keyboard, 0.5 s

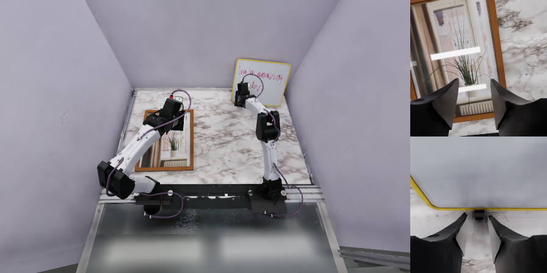R 248 928 796, 8 70 71, 99 1 -12, 33. L -143 742 496, 7 73 68, 99 2 -13, 48. Camera 959, 1 87 49, 100 -1 0

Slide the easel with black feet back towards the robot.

R> x5 L> a6 r10 s3 i1
